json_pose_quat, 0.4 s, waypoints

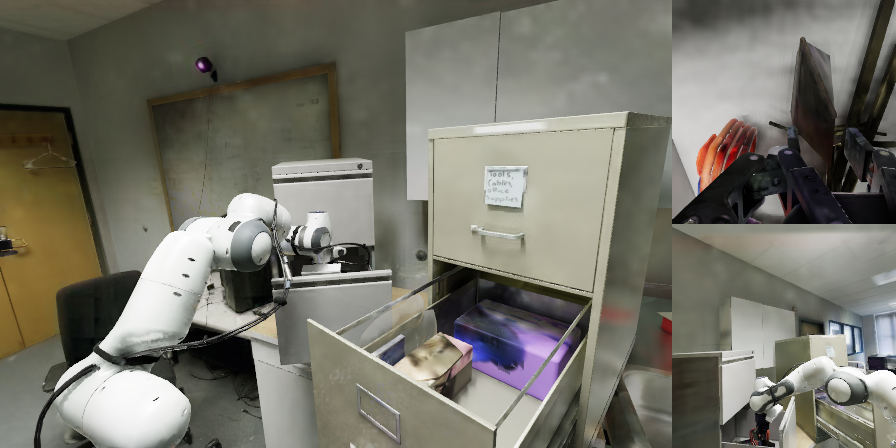R 729 104 181, 4 -2 -100, -41 91 -4, 40. Camera -172 -552 744, 81 54 -23, 54 -84 -6
{"arm": {"position": [0.729, 0.104, 0.181], "rotation": [0.017, -0.212, 0.977, -0.016], "gripper": 0.040}}

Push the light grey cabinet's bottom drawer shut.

{"arm": {"position": [0.707, 0.095, 0.288], "rotation": [0.053, -0.229, 0.972, -0.023], "gripper": 0.000}}
